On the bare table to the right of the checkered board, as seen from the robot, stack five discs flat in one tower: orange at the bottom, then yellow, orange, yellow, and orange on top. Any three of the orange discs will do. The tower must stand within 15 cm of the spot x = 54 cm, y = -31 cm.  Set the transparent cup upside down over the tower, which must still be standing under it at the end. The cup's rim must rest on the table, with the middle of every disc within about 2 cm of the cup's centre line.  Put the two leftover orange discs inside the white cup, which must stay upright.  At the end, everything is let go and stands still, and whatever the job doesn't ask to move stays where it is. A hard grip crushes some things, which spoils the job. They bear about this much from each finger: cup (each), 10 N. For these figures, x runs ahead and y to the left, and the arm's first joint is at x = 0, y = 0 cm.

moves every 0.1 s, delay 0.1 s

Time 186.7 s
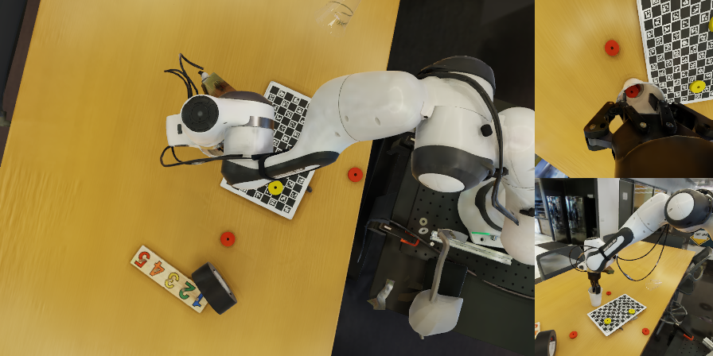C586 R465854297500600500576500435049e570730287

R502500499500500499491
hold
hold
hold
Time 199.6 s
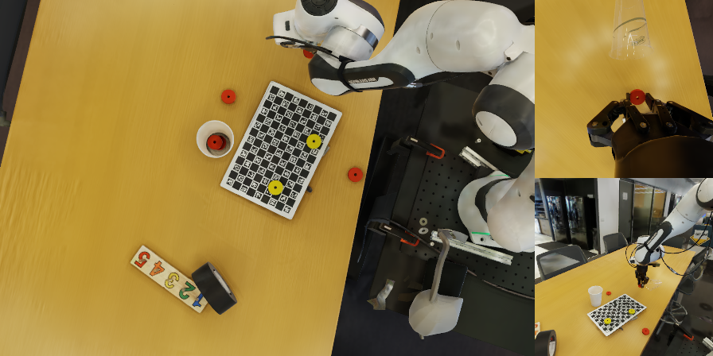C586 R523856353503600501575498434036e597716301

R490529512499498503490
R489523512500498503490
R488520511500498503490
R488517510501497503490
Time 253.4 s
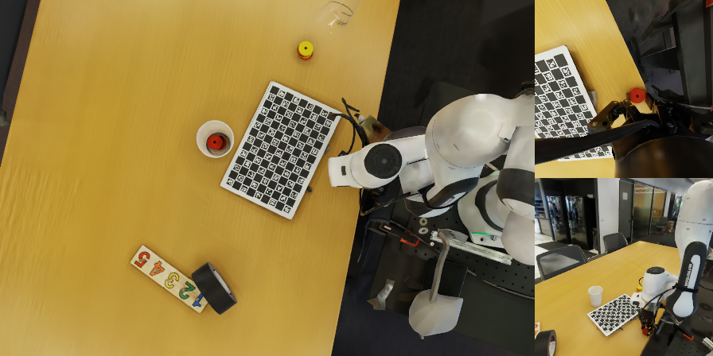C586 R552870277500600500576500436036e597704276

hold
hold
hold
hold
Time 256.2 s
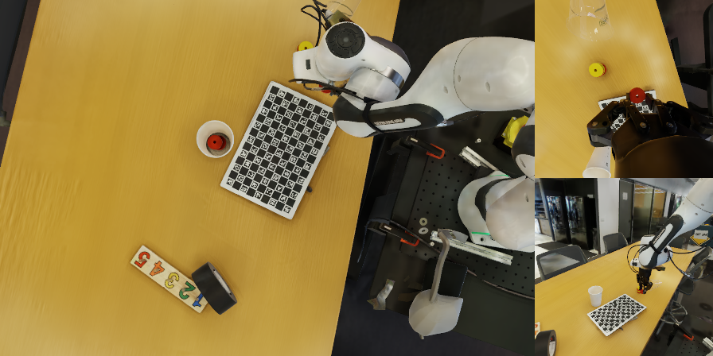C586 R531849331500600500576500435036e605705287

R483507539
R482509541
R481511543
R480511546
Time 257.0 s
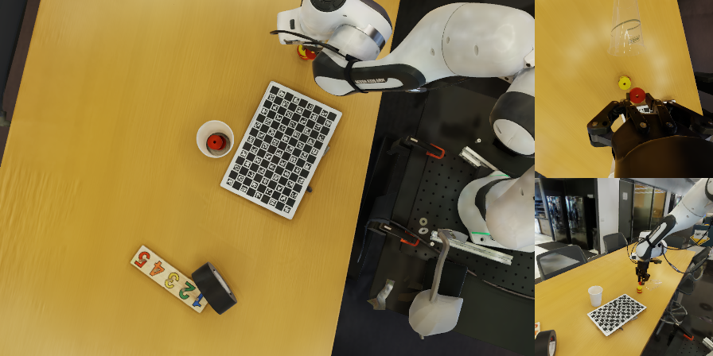C586 R522848351500600499576500435036e601712298

R491525522
R493525517
R495524512
R496522509
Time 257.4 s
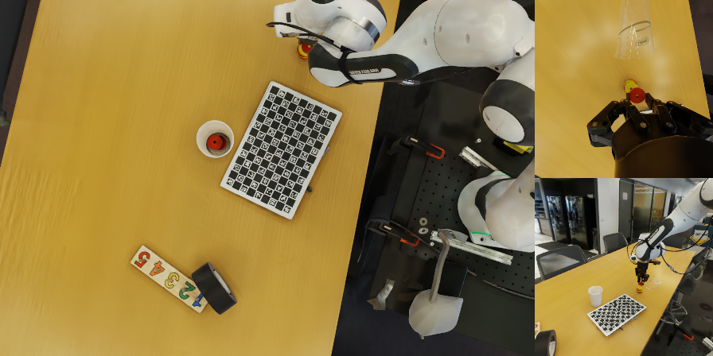C586 R521852355500600499576499435036e599715302

R497521507
R497521507
R496521507
R496520507
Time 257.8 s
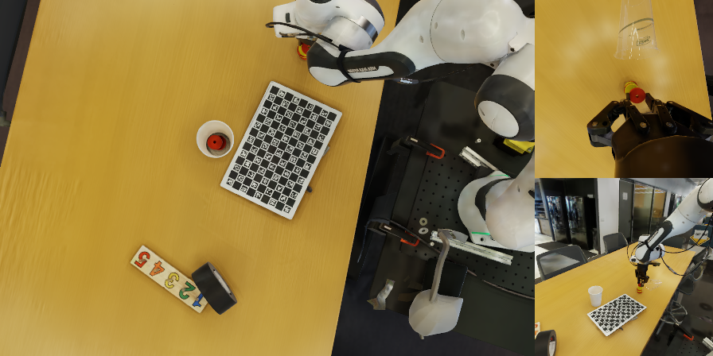C586 R522856355501600498576498436036e598717304

R495517507
R494515507503500501490
R494513507503500501490
R494512507503500501490
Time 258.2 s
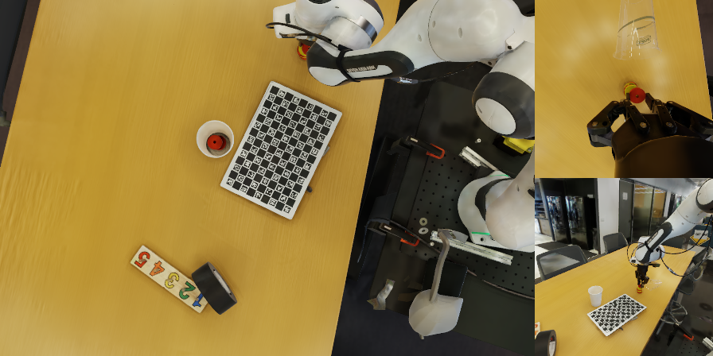C586 R522857355501600497577498436036e598718305

R495511505
R496508503
R498504502
hold
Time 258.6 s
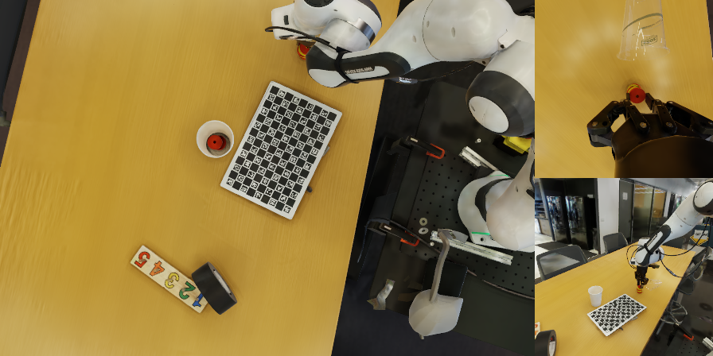C586 R520860357500600500577500436036e596720306

hold
hold
hold
hold
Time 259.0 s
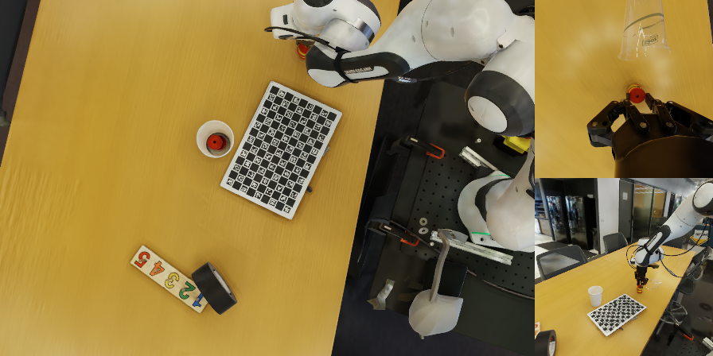C586 R520860357500600500576500436036e596720306

R501499499500500500520
R501499499500500500520
R501500499500500500520
R501499499500500500511
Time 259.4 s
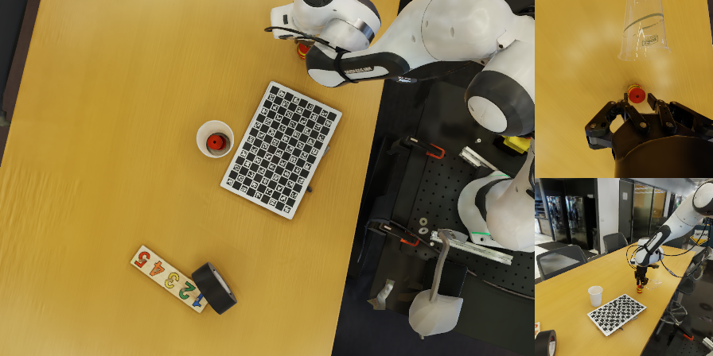C586 R520860357500600500576500436049e596720306

hold
hold
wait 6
R502485501498500501506
R503471503497500502506
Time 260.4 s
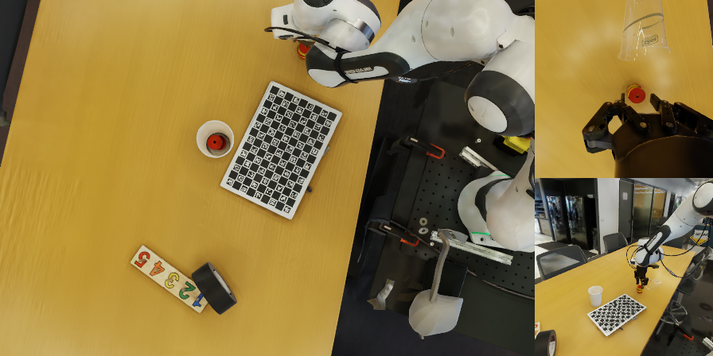C586 R520860357500600500576500436057e596720306

R512465512491499507505
R521464519485498510500
R524472519485498510500
R527480524484497511500
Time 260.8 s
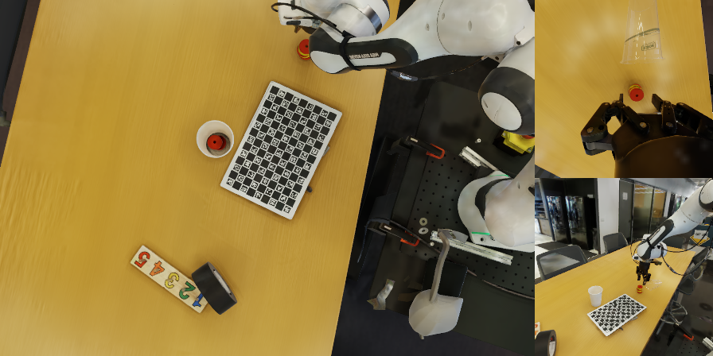C586 R524851363493599492576500435062e603717307

R524486524482496513500
R516490518483496512500
R514491523482496514500
R513493527481496516500
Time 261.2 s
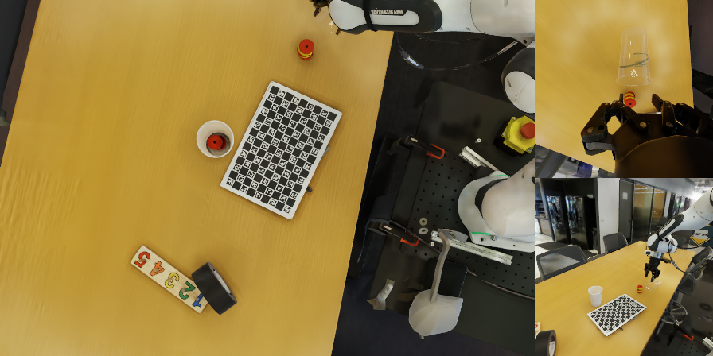C586 R533848369485597481576499435062e611717311

R508494523483496515500
R510495528481497517500
R511495529480497518500
R506495526482497517500
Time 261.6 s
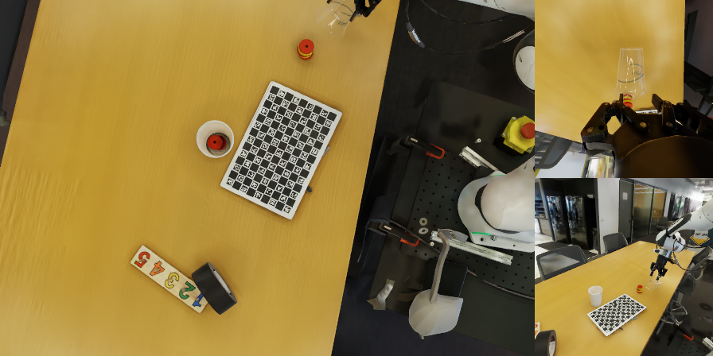C586 R542847377475590465577497437062e618723319

R505500526483497517500
R501505522485497516500
R499506519486497516500
R497506517487498515500
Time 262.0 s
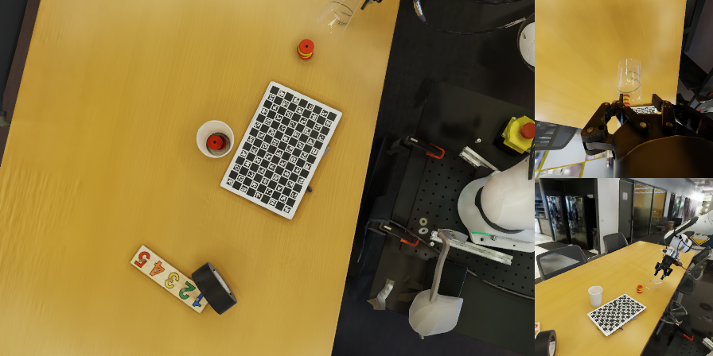C586 R547849383468583455578496438062e623731326

R493506512490498513500
R491505507492498512500
R489504503494498510500
R488502501494498509500
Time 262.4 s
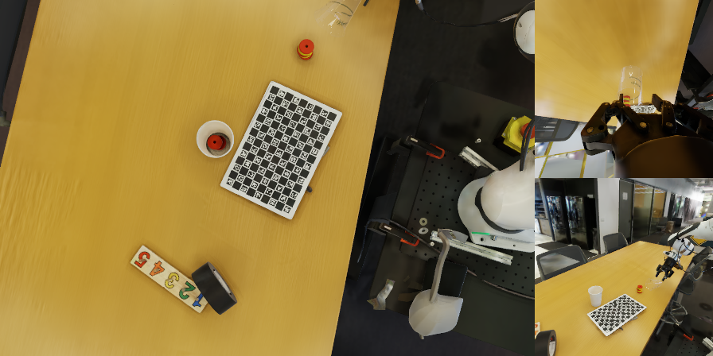C586 R548853386463577449579496438062e625739331

R489501500495498509500
R490502500495498509500
R491501501495499508500
R492499501496499508500
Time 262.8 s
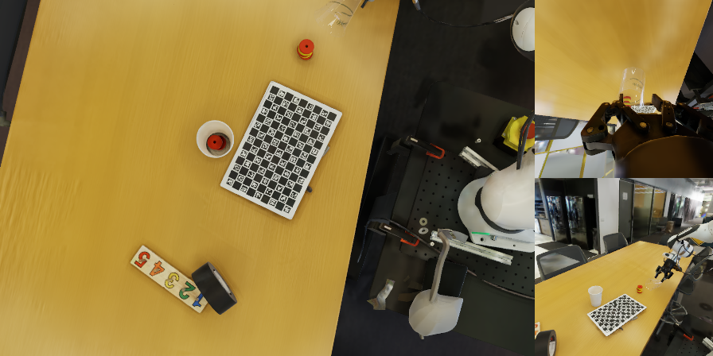C586 R547855386462575446579496439062e625743332

R492496501496499507500
R493494501497498507500
R493492501497498507500
R493492501497498507500
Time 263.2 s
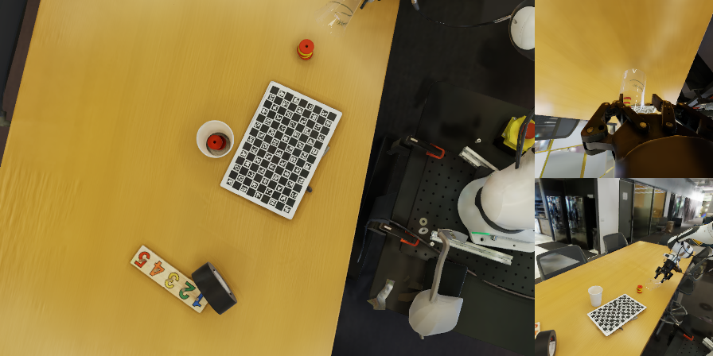C586 R547856386461574446579497439062e625744333

R494494501498499506500
R496497501499500504500
hold
hold
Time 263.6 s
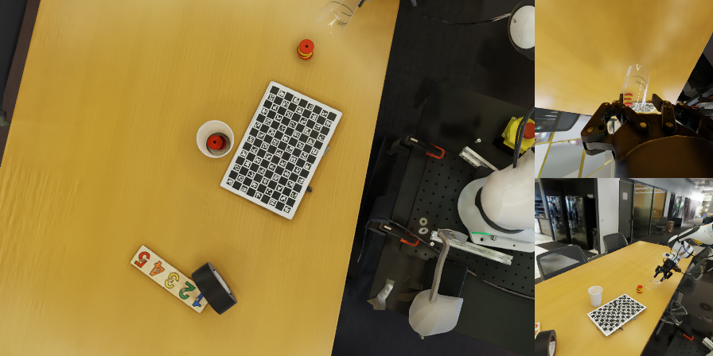C586 R545855386458571444580500440062e625746334

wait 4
R502505500
R502511501500499499500
R503516501
R503520501
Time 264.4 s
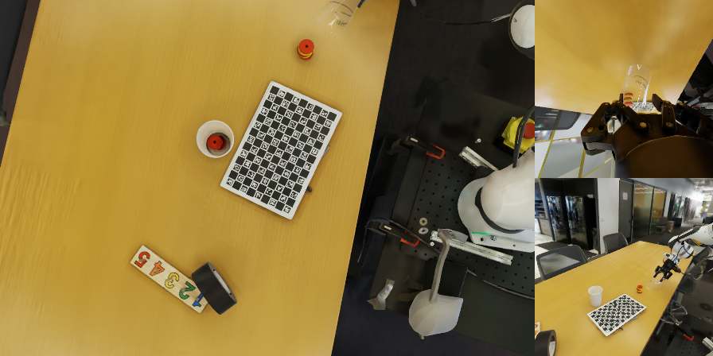C586 R545856386457570443580500440062e625747334

R503519502
R503518504
R503517506502498498500
R502517506502498498500
